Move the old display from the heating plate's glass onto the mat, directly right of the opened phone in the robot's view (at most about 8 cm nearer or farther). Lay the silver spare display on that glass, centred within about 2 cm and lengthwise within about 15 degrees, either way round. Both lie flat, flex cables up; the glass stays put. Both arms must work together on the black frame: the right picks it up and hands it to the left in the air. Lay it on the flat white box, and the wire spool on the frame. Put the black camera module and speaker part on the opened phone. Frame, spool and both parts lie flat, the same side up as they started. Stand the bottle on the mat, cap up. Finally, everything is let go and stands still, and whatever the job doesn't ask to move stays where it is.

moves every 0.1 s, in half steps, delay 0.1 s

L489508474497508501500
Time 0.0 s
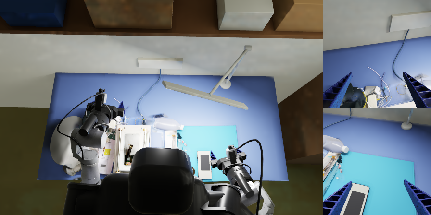C572 R578804300480560578597500525104e604718196 L444773353514559580599499483104e429768244

L479514446496516503500
L463518433496516503500e419478426
L476510460499510502500e428478449
L475514457497510505495
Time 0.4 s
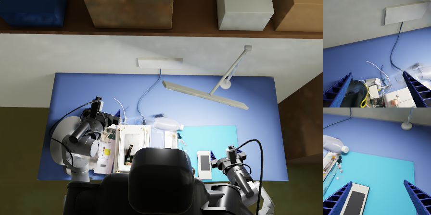C572 R578804300480560578597500525104e604718196 L440776343521561577596500473104e420765235

L480514444496518503495
L465518434496518503500
L474512459498510504500
L475514457496508503500
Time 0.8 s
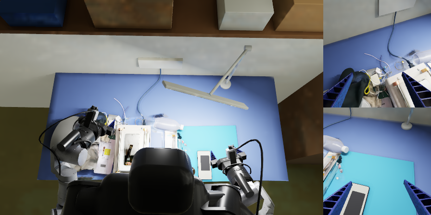C572 R578804300480560578597500525104e604718196 L436779331530563572592500461099e412759222

L477512445497516501500
L465518434495518504500
L474514459496510503500
L474516459496508503494
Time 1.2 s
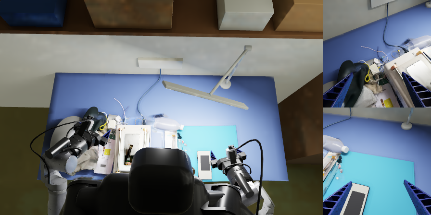C572 R578804300480560578597500525104e604718196 L432782322536564568588500452099e409754213

L474516446496516503494
L467520438494516503500
L474514459496508503500
L479512466497508501500
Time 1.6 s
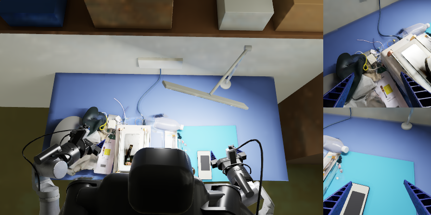C572 R578804300480560578597500525104e604718196 L427784312542566562583501444094e407749206

L484510467497510501500
L481512467496506503500
L487508473497506501500
L489508478
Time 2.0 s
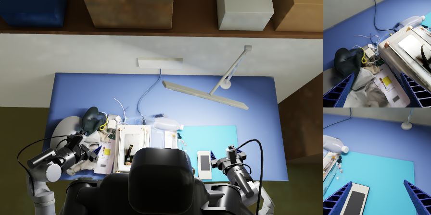C572 R578804300480560578597500525104e604718196 L425786306546567559579500438094e406746203

L489506483497504501500
L494504486e491486491
L493504487499504502500
L493506487
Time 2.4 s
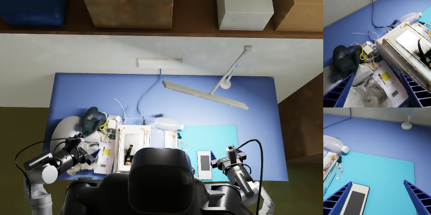C572 R578804300480560578597500525104e604718196 L423787303547568557577500436094e406744201

L493506487500504500500
L495504488
L495504493
hold
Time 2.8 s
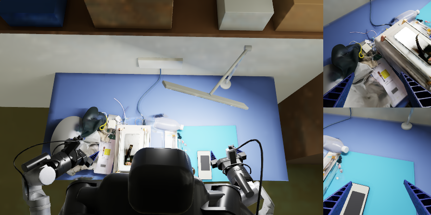C572 R578804300480560578597500525104e604718196 L422787301548568556576500435094e405743200

hold
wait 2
R499500502e500502500
R494504508499500502500e500510504
R486508518500502504500e500522509
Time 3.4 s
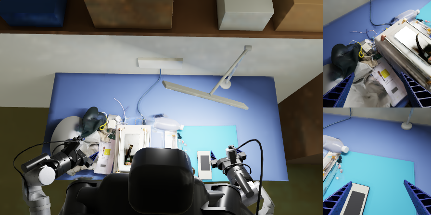C572 R578804301479560577597501525104e604719196 L422787301548568556576500435094e406743200

R478510525499502506500e499532515
R470514532498502508500e498540521
R459514539499500511500e499548529
R446516546498498512500e497554537
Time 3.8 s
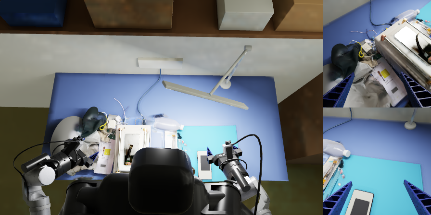C572 R571807308476559577597508524104e603728202 L422787301548568556576500435094e406743200

R435514552497496514500e496560546
R418510557496494516500e494564555
R402508557494490515500e491566565
R386502558494486515500e487566577
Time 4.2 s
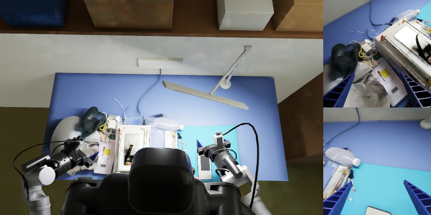C572 R556810318468559574595518527104e602739212 L422787301548568556576500435094e406743200

R372494555494480515500e484562586
R360486548492474516500e479558595
R350478541493470512500e475550604
R345470529495466509500e471542611
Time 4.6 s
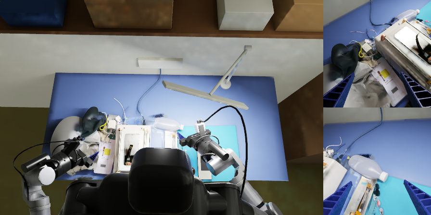C572 R524807328447559562585530544104e597751233 L422787301548568556576500435094e406743200

R340464513495460506500e466530616
R344458500495456502500e462520620
R350456485496452498500e456508622
R364458471497450492500e453496620
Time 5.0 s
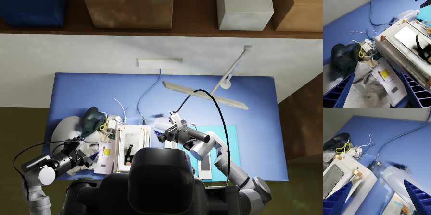C572 R497800327432560543569533564104e590754253 L422787301548568556576500435094e406743200

R379460459500450487500e449486618
R394462451502450483500e447474610
R414470444505450478500e446466603
R436476446509452475500e444458595
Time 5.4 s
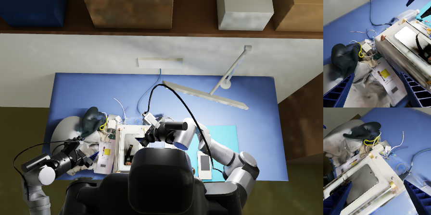C572 R475792318429568518546526585104e580750275 L422787301548568556576500435094e406743200

R454482446509454473500e445452584
R470488453509456471500e445448575
R486492459511460470500e448446565
R496494469513466471500e452448554
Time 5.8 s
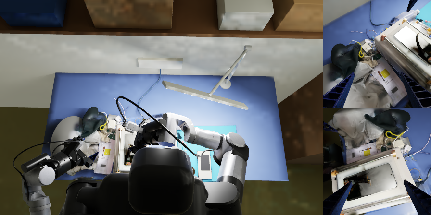C572 R468789307443582501519512597104e568740292 L422787301548568556576500435094e406743200

R505498473512470473500e456450545
R509498482511474474500e461454536
R513498489509478478500e467460528
R513498493508484481500e474468520
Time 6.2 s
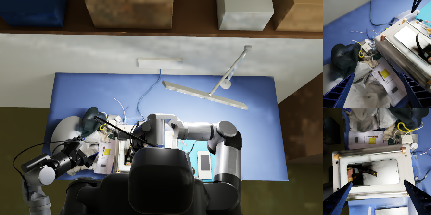C572 R470789303456590499504503600104e561732299 L422787301548568556576500435094e406743200

R511498497507488486500e481476515
R506500497505492491500e489486508
R504500497e496494503
hold
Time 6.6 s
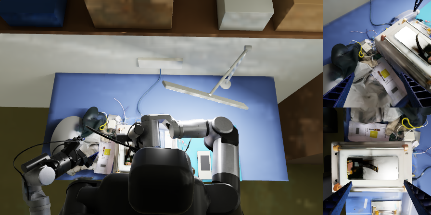C572 R471789303463593500499500600104e557728302 L422787301548568556576500435094e406743200

hold
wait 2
R490504502489502492500
R482508504480504483500
R477510510480506483485
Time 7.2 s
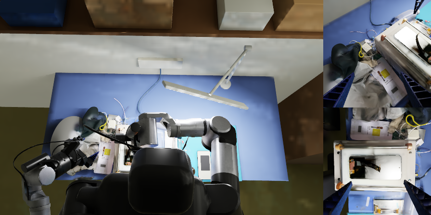C572 R469790302470595491500509600101e550727302 L422787301548568556576500435094e406743200

R477514509480504483485
R485512508485504485491
R490516506494504495460e476482503
R494524499498502499460e494490503
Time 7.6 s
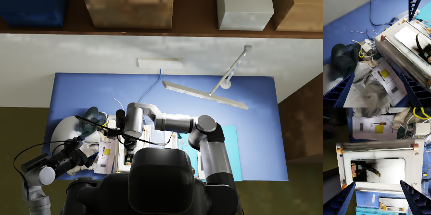C572 R466792302476596483503518598076e542725302 L422787301548568556576500435094e406743200

R496530498501500498466
R493528496500500500486
R495518497500500500495
R496518498500502500489
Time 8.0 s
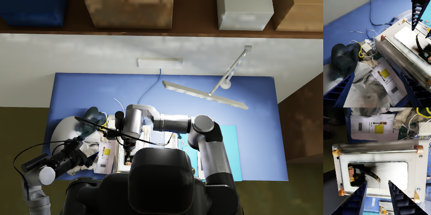C572 R465797302477596483503518598041e540725302 L422787301548568556576500435094e406743200

R495520497500500500489e496494503
R497516496500500500494e498488504
R501506503
hold
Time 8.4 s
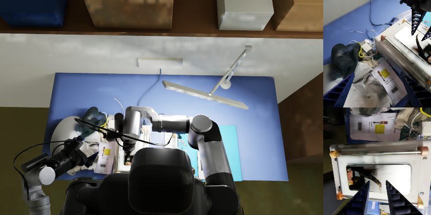C572 R464800301477596484503517598033e540724302 L422787301548568556576500435094e406743200

R499500502500502500467
R499500502500502500467
R499500502500500500481
hold
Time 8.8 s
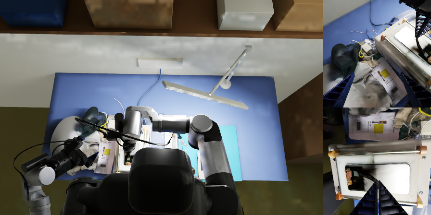C572 R464800302477596484503517598004e540724302 L422787301548568556576500435094e406743200

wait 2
R500492500
R500484500
R500454500
R500428500
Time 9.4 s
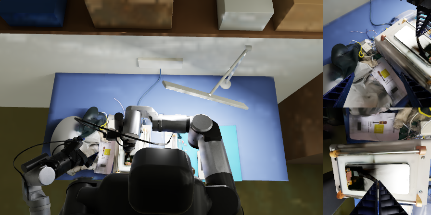C572 R465796301478596483503518598004e540722303 L422787301548568556576500435094e406743200

R498450504
R499484502e503482506
Re504490505
R503500504
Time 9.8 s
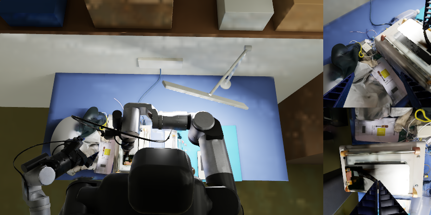C572 R464790301477596483503518598004e540718304 L422787301548568556576500435094e406743200

hold
hold
R508500502499500502497e512504502
R525502500496498507497e538516502
R549508496494494511497e572532497
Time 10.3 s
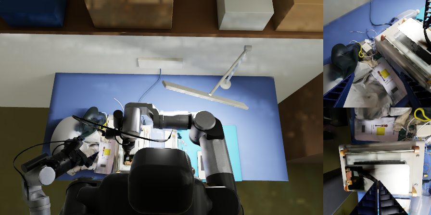C572 R467790302476595482502519598004e546720304 L422787301548568556576500435094e406743200

R574512489494490515497e601546488
R595514482493488517497e624552475
R611518473496488516497e636552456
R622518462500488513497e638544439
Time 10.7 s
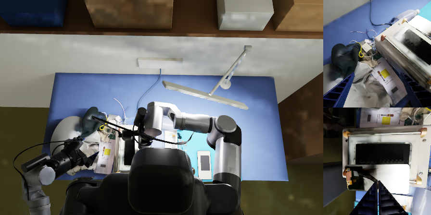C572 R485793299467592478492521597004e567728299 L422787301548568556576500435094e406743200

R624518450502486510497e633534427
R617514444503486506497e618520422
R601510445504486505497e598508425
R577506452504488502497e573500439
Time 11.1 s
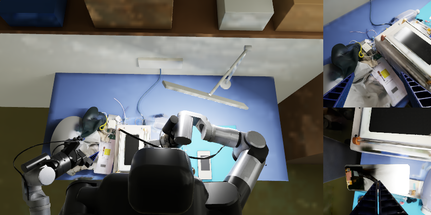C572 R509796289465591476481518597004e589733286 L422787301548568556576500435094e406743200

R544502467502494501497e540498462
R516500486e516500483
R504500497
hold
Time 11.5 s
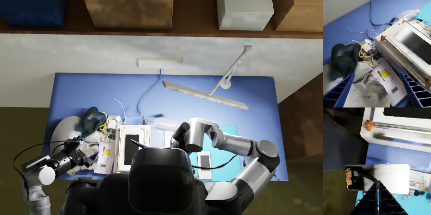C572 R515796285465591476479517596004e598733280 L422787301548568556576500435094e406743200

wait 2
R510508503e506498497
R540528510496506498497e524490481
R581556518492514494497e545478462
R626578519489520490497e560466446
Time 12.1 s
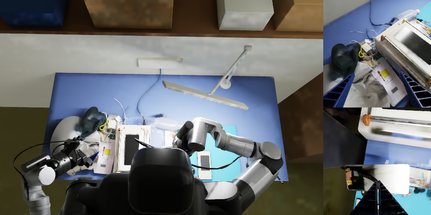C572 R523802288465591476482519597004e603730275 L422787301548568556576500435094e406743200

R665586517490522488497e566454435
R696586510492524485497e563442431
R711574502499524481497e552436435
R708556491502520479497e542438441
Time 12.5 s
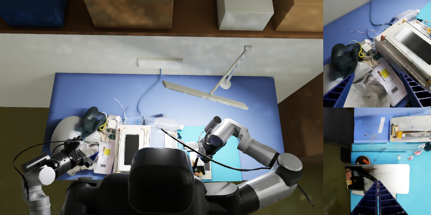C572 R560818291470593478498522597004e614720264 L422787301548568556576500435094e406743200

R675534485501516480497e528448456
R610516488500510487497e516468474
R546506495501504494497e506486489
R508502497
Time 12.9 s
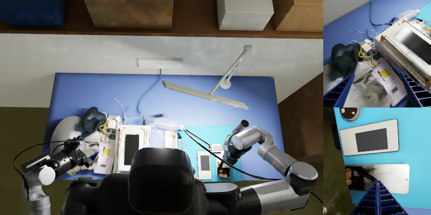C572 R585822289478596481507521598004e618712257 L422787301548568556576500435094e406743200

hold
hold
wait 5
R499504497
R497508496
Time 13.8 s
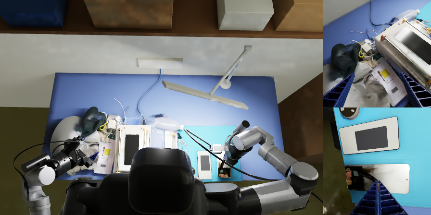C572 R585823289478596481507521598004e618712256 L422787301548568556576500435094e406743200

R497510496
R497508496
R499508497
R497510496
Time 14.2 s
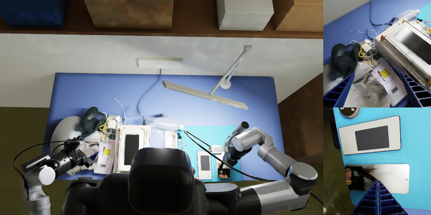C572 R584824288478596481507521598004e618713256 L422787301548568556576500435094e406743200

R497510496
R497508496
R498506499
R500506500
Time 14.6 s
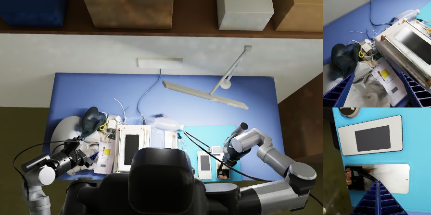C572 R584826287478596481507521598004e618714256 L422787301548568556576500435094e406743200

R500508500
R500508500
R500508500
R502506501
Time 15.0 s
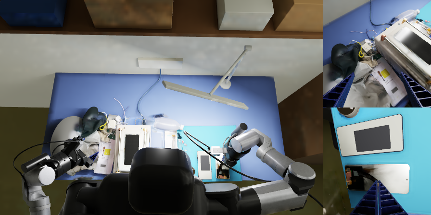C572 R584827287478596481507521598004e618715256 L422787301548568556576500435094e406743200

R500506500
R500506500
R500508500
R500500500
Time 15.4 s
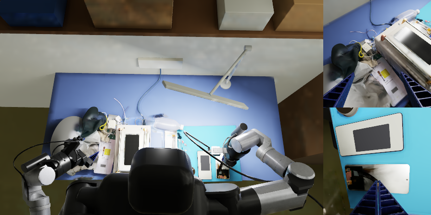C572 R584828287478596481507521598004e618715256 L422787301548568556576500435094e406743200

R500500500
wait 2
R500500500500500500527
R500500500500500500527
R499500502500500500520
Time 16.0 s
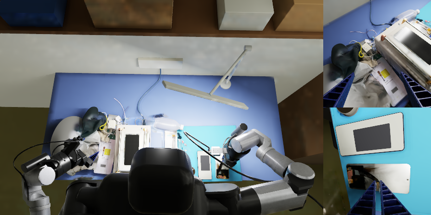C572 R584828287478596481507521598027e618715256 L422787301548568556576500435094e406743200

hold
hold
hold
hold
R510464507500500500540
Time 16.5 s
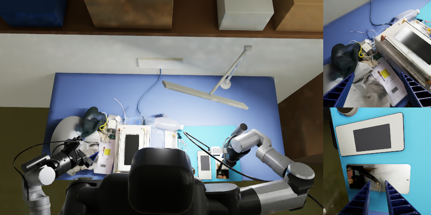C572 R584828287478596481507521598030e618714256 L422787301548568556576500435094e406743200

R517428516500500500540
R514446516503500499540
R502482505502498501527
R496500498499500502515
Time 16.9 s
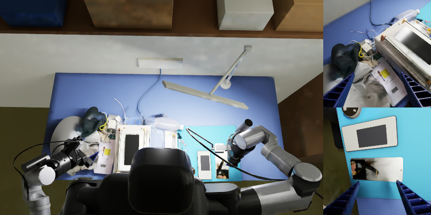C572 R586819289478596481507521598085e619709256 L422787301548568556576500435094e406743200

R499500497500500500505
hold
hold
hold
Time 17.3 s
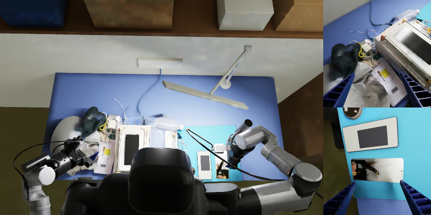C572 R586818289478596481507521598089e619709256 L422787301548568556576500435094e406743200

hold
R497502501e499504502
R490504502498504499500e497510505
R480508503496510498500e495518509
R472510506496514495500e493522512
R462512507497516494500e490528515
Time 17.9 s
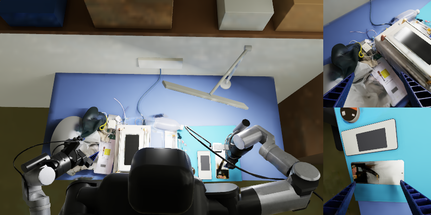C572 R583820290479596481515522596089e618712257 L422787301548568556576500435094e406743200

R454512510497518494500e488532519
R449514512497522494500e484536521
R445514514497524494500e482538522
R442512515499524493500e479538523
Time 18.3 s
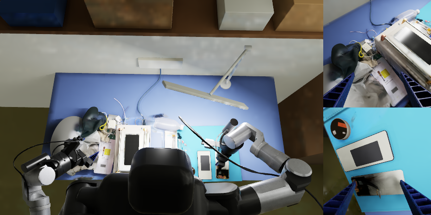C572 R573823292481596482532524592089e615719261 L422787301548568556576500435094e406743200

R441508519500524491500e478536525
R441506519500524491500e475536525
R441504521502524492500e474534525
R445504519504524493500e475530523
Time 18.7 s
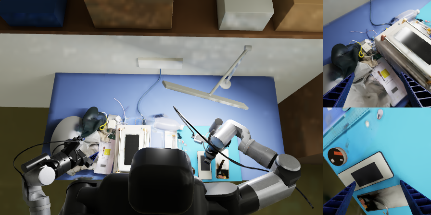C572 R562825296484598486551520584089e610726266 L422787301548568556576500435094e406743200

R450502519505522496500e475526521
R455500517505518496500e477522517
R462498516505516496500e480520517
R469498511502510496500e485514512
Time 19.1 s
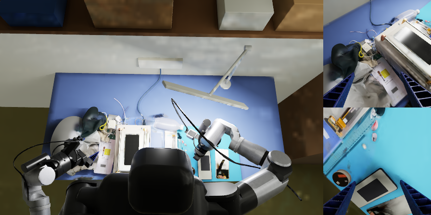C572 R553825299486599491564516575089e606731269 L422787301548568556576500435094e406743200

R484498505501506498500e491508509
R494498503e496502503
hold
hold
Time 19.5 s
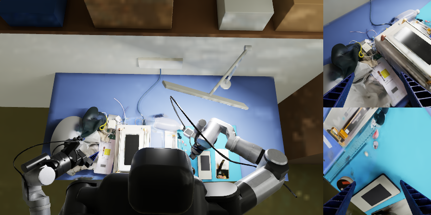C572 R551825300487599492566515573089e604732271 L422787301548568556576500435094e406743200

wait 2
R499500502e499502502
R492502503501506498500e494506503
R483506507502512496500e486512509
R473508508503518495500e480518512
R468510510503522495500e475524514
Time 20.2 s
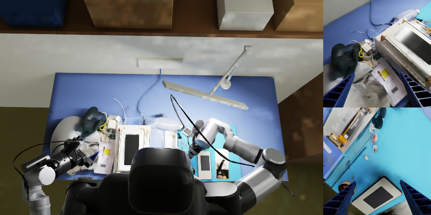C572 R548826301488599494573512567089e602735272 L422787301548568556576500435094e406743200

R462510512503526495500e469526516
R457510513504530493500e463528519
R451508515506532492500e458530519
R447508515508534493500e456528520
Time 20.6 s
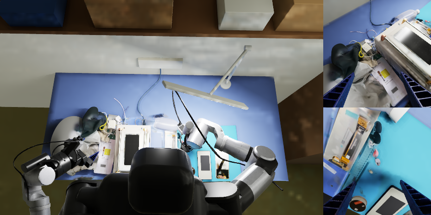C572 R539828304493600500587506550089e595740275 L422787301548568556576500435094e406743200

R444506516507536495500e454526519
R444502516509536496500e452526518
R446498517511536497500e454522514
R448496513510532498500e455520513
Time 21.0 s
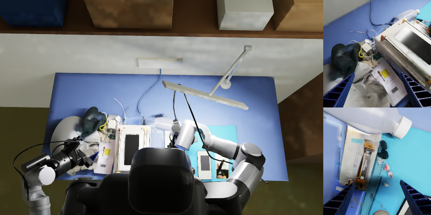C572 R527828308497600509597501524089e586745279 L422787301548568556576500435094e406743200

R451496512510530498500e458516512
R456496511509526500500e462514512
R464494508509520500500e469510508
R474496507506516501500e477508506
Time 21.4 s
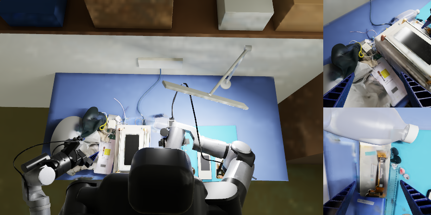C572 R518827310500599516600500504089e578748281 L422787301548568556576500435094e406743200

R483498502502508501500e485504503
R495500502e492502503
hold
hold
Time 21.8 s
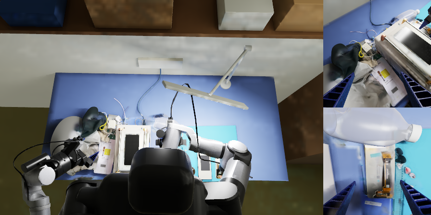C572 R516827310500599517600500501089e576749281 L422787301548568556576500435094e406743200

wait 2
R501504503
R504506502496500498500
R502508501494500499500
R502508501494500499500
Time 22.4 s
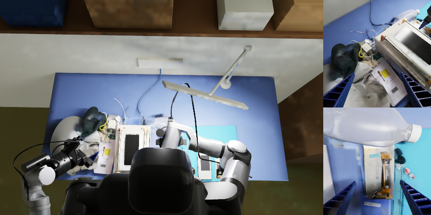C572 R517828311501599515600499500089e575749281 L422787301548568556576500435094e406743200

R502506501
R499506502496500500500
R499508502494500499500
R501510503
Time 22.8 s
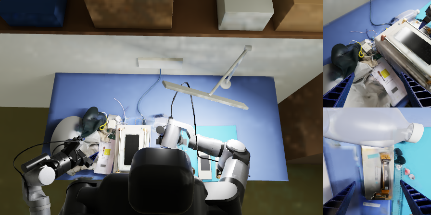C572 R517829311502599511600498500089e574749282 L422787301548568556576500435094e406743200

R502510501496500500500
R501506498e500492509
R499506502497500501500e499492511
R502508501
